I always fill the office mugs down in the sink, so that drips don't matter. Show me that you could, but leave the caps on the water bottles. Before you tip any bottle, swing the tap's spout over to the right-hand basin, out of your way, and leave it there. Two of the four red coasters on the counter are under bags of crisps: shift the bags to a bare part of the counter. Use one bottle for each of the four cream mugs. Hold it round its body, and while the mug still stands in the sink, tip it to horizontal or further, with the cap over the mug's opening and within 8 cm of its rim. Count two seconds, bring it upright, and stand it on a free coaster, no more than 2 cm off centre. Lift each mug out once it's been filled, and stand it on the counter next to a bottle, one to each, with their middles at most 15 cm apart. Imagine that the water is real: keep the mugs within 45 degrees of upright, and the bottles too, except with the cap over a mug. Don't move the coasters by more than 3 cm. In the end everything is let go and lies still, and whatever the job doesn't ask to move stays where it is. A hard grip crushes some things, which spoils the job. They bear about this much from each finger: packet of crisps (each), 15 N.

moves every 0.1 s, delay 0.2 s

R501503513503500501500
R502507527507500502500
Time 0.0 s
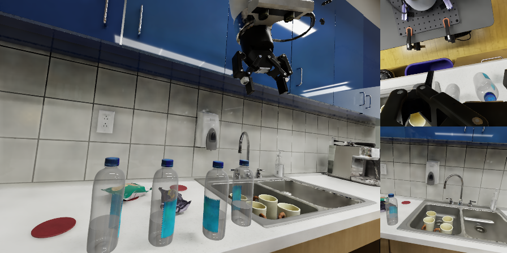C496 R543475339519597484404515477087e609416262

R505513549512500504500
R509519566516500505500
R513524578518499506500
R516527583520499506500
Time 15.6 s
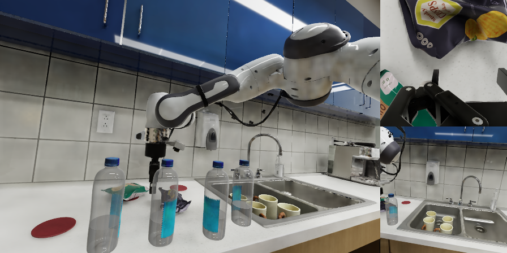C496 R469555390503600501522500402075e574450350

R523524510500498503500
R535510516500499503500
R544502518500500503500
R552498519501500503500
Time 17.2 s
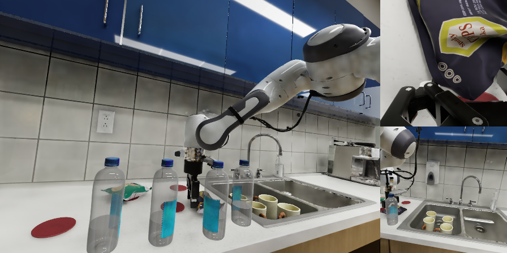C496 R505568404502600500516500401075e594445352

R500496497
R501498498
hold
hold
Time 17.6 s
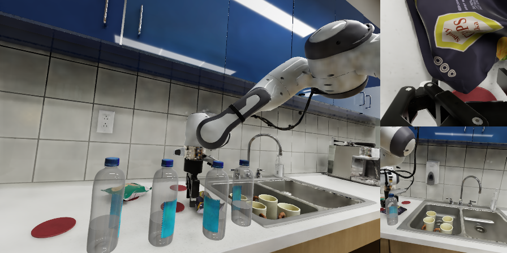C496 R504567403500600500517500402075e594443351

hold
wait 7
R491490500
R484480498
R484461499
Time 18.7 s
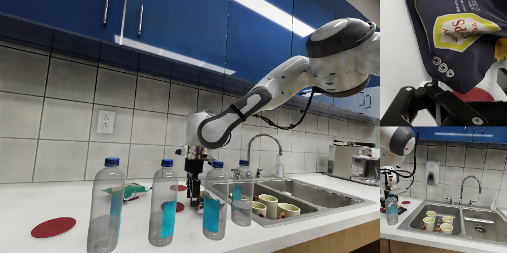C496 R504567403500600500518500402075e594442350

R490445501500500500500
R510441508499497503500
R529443515498494507500
R550455520497491513500
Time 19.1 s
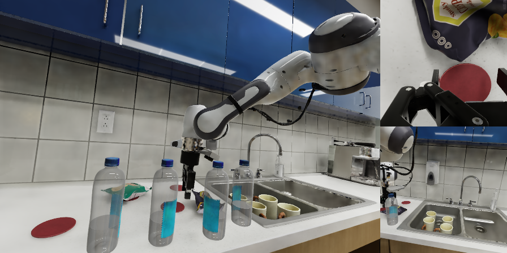C496 R498557401495600499518500402075e596440348

R563468521495489517500
R568476519494488521500
R565479516493487523500
R559479510492487525500
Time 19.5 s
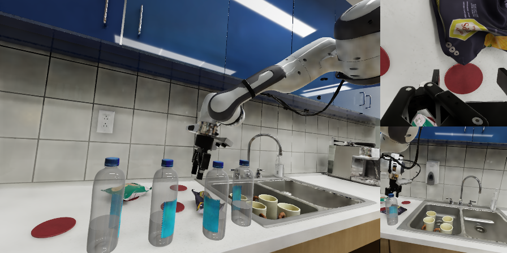C496 R510542408482598494526499403075e609435343

R554477506491486527500
R554476497489485527506
R555474490488484527506
R555473477487484527507
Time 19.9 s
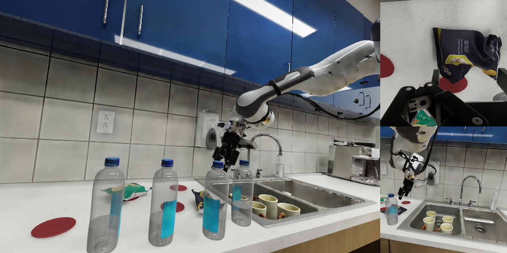C496 R532536413463592485538500407076e631437338

R556472467486483527500
R546473459486484525505
R536473454487485524500
R520477458489488519500
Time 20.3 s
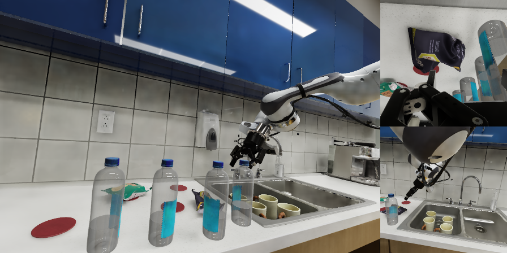C496 R551531406447578467551498414084e651446332

R509482461491491515500
R501488474494494510500
R499492484497495506500
R500494492498497503500
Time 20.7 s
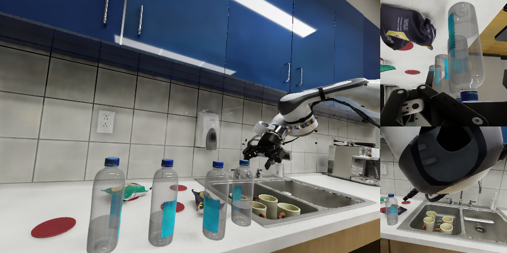C496 R559525395438564453560499420087e662453327

R501495495499497502500
R502496497
R503497497
R503497499
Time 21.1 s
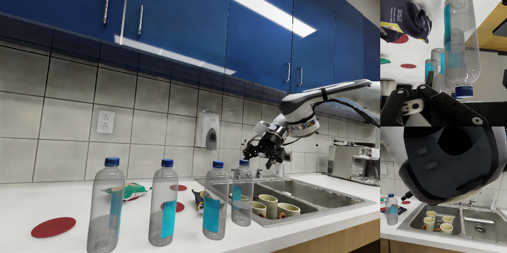C496 R558524392438561451561500421087e663454326

R503498500
R502498502
R501498503
R501499502
